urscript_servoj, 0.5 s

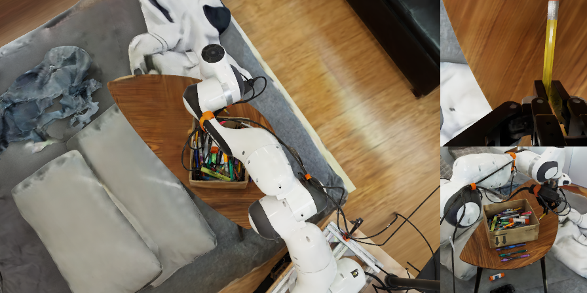R joints -15 38 -9 -68 7 106 -13, 688 -264 60, -3 0 -100, 16 99 0, 7. Camera 298 149 1503, 17 -19 -97, -74 -67 0
servoj([-0.2630, 0.6643, -0.1566, -1.1866, 0.1157, 1.8526, -0.2305])
rq_move(235)

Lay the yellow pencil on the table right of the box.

servoj([-0.2753, 0.7021, -0.1492, -1.2165, 0.1319, 1.9441, -0.2477])
rq_move(255)
